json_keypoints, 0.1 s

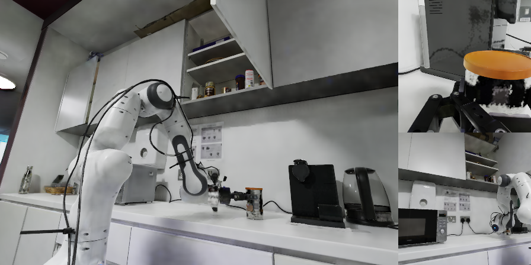R 562 -332 92, 44 -90 0, -90 -44 0, 73. Camera -364 -580 131, 82 50 27, 51 -86 4
{"arm": {"points": [508.9, -224.0, 92.6, 604.0, -310.8, 92.1, 520.6, -352.2, 92.2]}}

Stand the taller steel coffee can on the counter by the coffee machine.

{"arm": {"points": [509.3, -224.9, 90.1, 611.1, -308.3, 89.6, 514.3, -356.4, 89.7]}}
